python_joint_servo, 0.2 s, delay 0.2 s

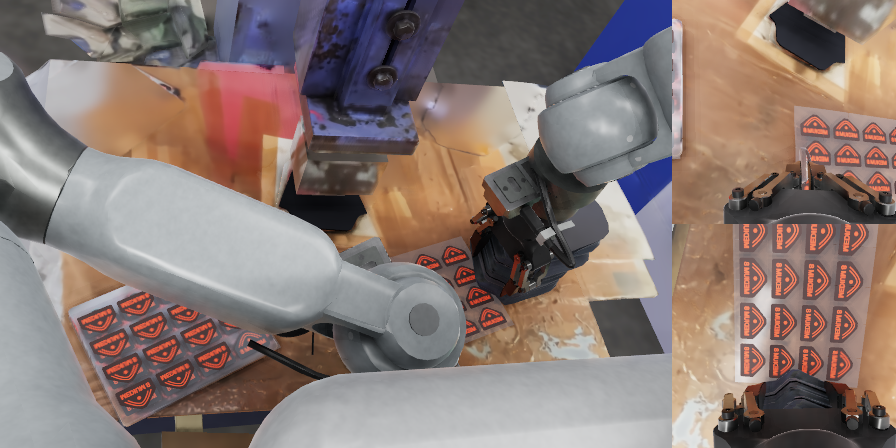R joints 73 71 -138 120 57 -22 -26, 362 -238 30, 5 -15 -99, 94 34 0, 61. L joints 166 69 -100 -126 -135 -45 -72, 314 -77 25, 46 -25 -85, 27 -88 40, 9. Camera -6 192 714, 52 -29 -81, -16 -96 24
right.servo_j([1.277, 1.231, -2.408, 2.099, 0.998, -0.381, -0.447])
right.gripper.move(0.061)
left.servo_j([2.891, 1.209, -1.746, -2.198, -2.359, -0.786, -1.259])
left.gripper.move(0.009)

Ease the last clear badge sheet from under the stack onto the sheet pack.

right.gripper.move(0.060)
left.servo_j([2.788, 1.116, -1.707, -2.308, -2.430, -0.788, -1.210])
left.gripper.move(0.000)
